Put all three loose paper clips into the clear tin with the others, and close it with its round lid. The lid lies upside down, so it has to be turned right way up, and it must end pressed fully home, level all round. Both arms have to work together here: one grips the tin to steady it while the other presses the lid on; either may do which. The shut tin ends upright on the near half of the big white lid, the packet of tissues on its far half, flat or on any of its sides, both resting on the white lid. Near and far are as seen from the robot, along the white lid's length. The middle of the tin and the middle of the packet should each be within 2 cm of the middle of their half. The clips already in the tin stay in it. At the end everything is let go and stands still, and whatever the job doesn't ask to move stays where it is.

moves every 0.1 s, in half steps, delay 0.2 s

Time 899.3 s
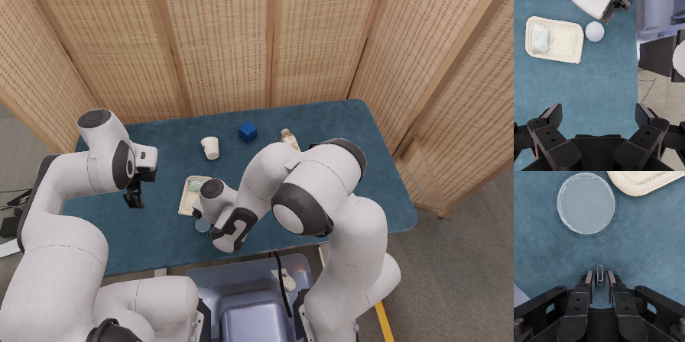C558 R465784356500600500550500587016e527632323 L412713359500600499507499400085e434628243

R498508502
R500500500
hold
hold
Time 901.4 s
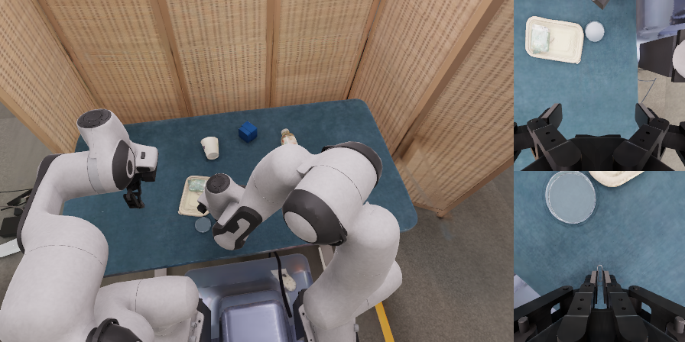C558 R472777358500600500558500582006e533628317 L412713359500600499507499400085e434628243

R549480514500520500494
R568474520502522500494
R568478520502520500494
R564484518500520500494
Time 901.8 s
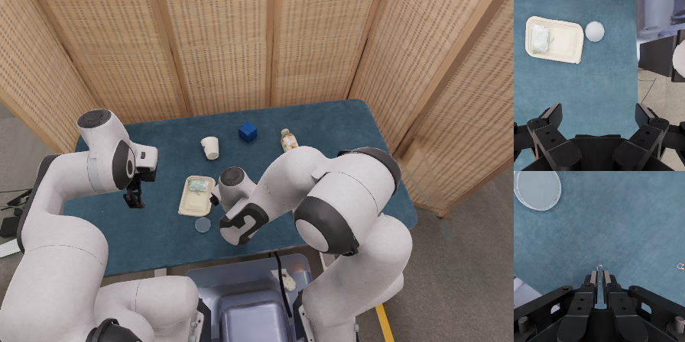C558 R482773361500600499568500573006e538624311 L412713359500600499507499400085e434628243

R563486522500522500494
R566488520500522500494
R566488518500520498494
R568492519500520498494
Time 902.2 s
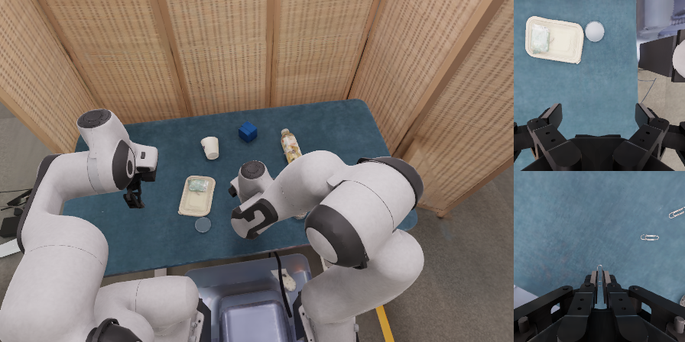C558 R496770364500600500579500561006e543622305 L412713359500600499507499400085e434628243

R565492522502522500494
R566494520502522500494
R566494520502522500494
R566496520500522500494
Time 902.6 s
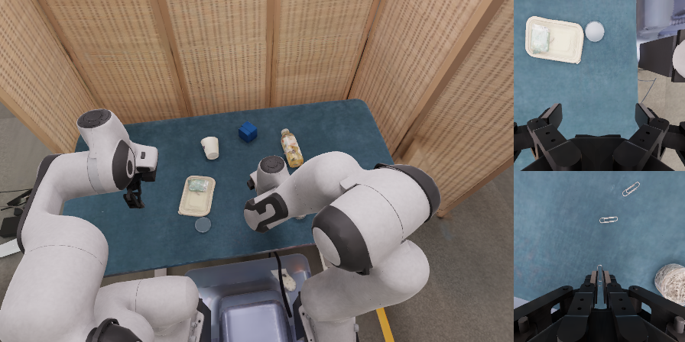C558 R510770368500600500588500547006e546621302 L412713359500600499507499400085e434628243

R565498522500520500494
R566502520500520500494
R562504520502520500494
R538502514502512498494
